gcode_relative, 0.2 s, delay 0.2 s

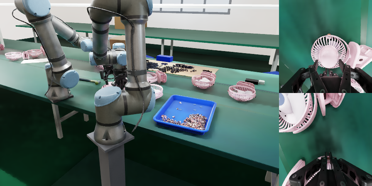R 307 35 31, 0 0 -100, -100 -9 0, 11. L 303 124 75, 1 -24 -97, 100 4 0, 75. Camera -449 -1038 591, 60 70 -40, 76 -65 0

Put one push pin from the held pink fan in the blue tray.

T1 G91 G1 X0.0 Y0.0 Z0.0 A0.0 B0.0 C0.0 S0.2
T2 G91 G1 X-0.2 Y0.0 Z-1.1 A-0.2 B0.0 C0.0 S66.1
